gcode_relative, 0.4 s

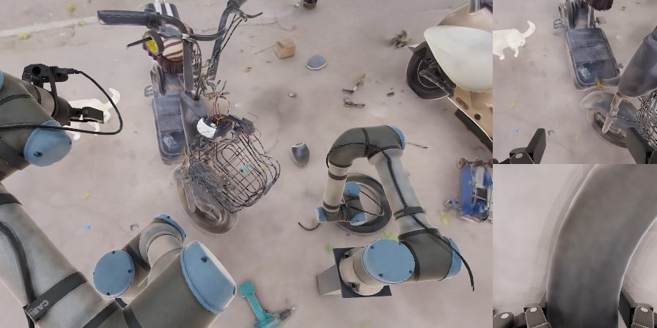R 375 -496 8, 0 0 -100, 35 -94 0, 69. L 374 444 894, 48 0 -88, 1 -100 0, 88. Camera -113 4 1463, 50 0 -87, -4 -100 -2

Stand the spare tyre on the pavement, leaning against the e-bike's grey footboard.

T1 G91 G1 X-3.8 Y10.6 Z38.3 A5.9 B2.6 C0.2 S29.5
